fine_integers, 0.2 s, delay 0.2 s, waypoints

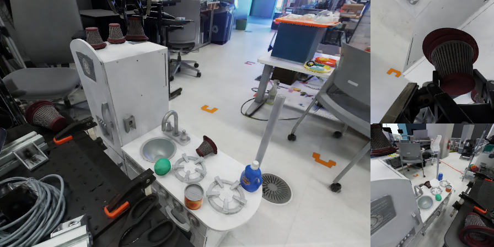R 632 303 490, 23 26 -94, -75 66 0, 50. Camera 232 -334 595, 59 56 -59, 70 -71 3
63207,30314,48958,-11508,25594,2067,4991

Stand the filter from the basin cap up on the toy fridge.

63551,34164,48748,-11073,25299,2332,980
